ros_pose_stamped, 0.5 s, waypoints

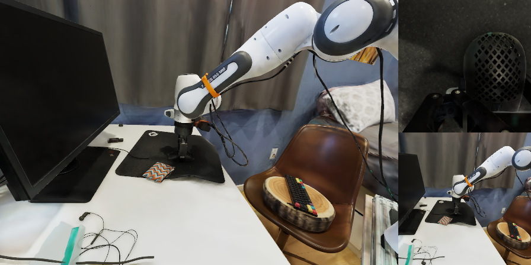R 708 130 12, -1 -1 -100, -79 62 0, 68. Camera 214 593 398, 62 -70 -36, -71 -69 12
pose: {position: {x: 0.7076, y: 0.1302, z: 0.0121}, orientation: {x: 0.438, y: -0.899, z: 0.001, w: 0.004}}
gripper: {position: 0.0678}

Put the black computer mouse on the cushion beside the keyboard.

pose: {position: {x: 0.6801, y: 0.0908, z: 0.0742}, orientation: {x: 0.354, y: -0.935, z: -0.001, w: 0.001}}
gripper: {position: 0.0280}
